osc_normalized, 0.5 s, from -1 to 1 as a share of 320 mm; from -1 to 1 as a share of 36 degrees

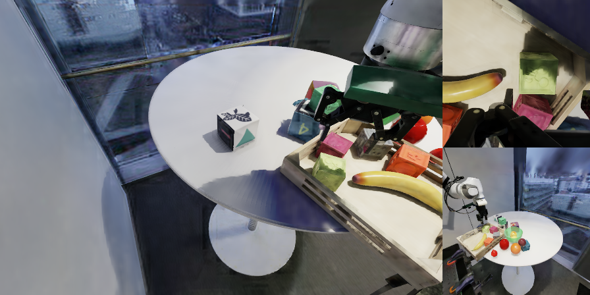R 442 198 116, 0 0 -100, 76 65 0, 76. Camera 281 542 406, 62 -30 -72, -43 -90 2

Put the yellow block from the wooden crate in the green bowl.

[-0.003, 0.003, -0.178, -0.015, 0.002, 0.017, -0.73]
